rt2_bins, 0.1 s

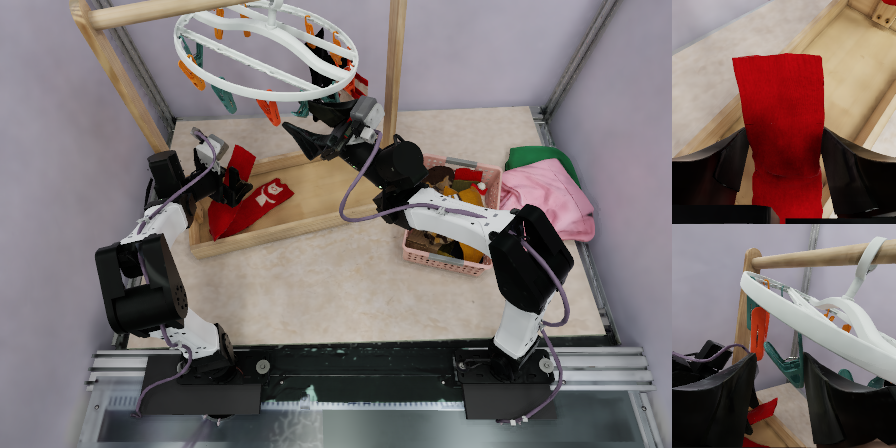R 355 105 423, 36 75 55, 85 -51 14, 50. L 419 293 146, 74 -55 -38, -59 -81 2, 74. Camera -158 16 955, 48 4 -88, 0 -100 -4

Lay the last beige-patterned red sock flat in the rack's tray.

0 125 120 122 128 128 128 107 133 123 119 137 139 124 67
